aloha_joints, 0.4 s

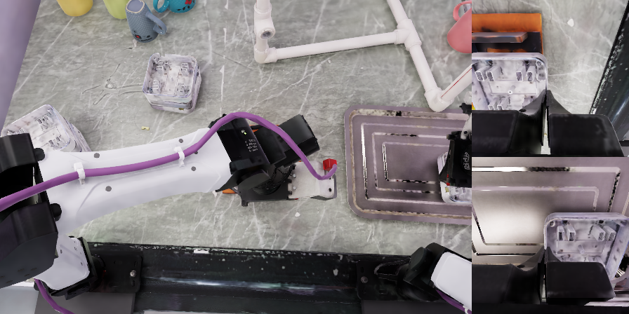R joints -27 72 33 -30 -9 -23, 206 -396 36, 39 -3 -92, -4 -100 1, 2. L joints -63 103 73 -44 6 25, 157 -19 70, 3 -30 -95, -100 -1 -3, 2. Camera -2 7 706, 34 3 -94, 3 -100 -2
[-1.101, 1.804, 1.268, -0.762, 0.109, 0.444, 0.03, -0.469, 1.261, 0.582, -0.532, -0.151, -0.409, 0.03]

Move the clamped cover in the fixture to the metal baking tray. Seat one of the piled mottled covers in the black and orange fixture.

[-1.107, 1.847, 1.284, -0.718, 0.118, 0.444, 0.00, -0.462, 1.288, 0.564, -0.496, -0.145, -0.395, 0.00]
